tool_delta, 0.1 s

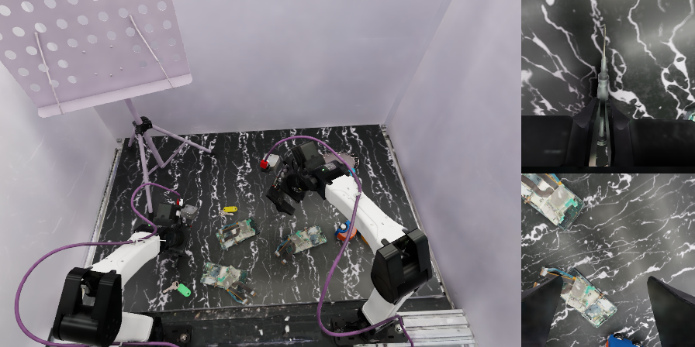R 51 802 456, -56 78 28, 42 -3 91, 92. L -287 958 343, 6 94 33, 96 4 -29, 8. Camera 974, -2 83 56, 100 3 0

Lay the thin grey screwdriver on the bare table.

R500500500 L513506508494503503493
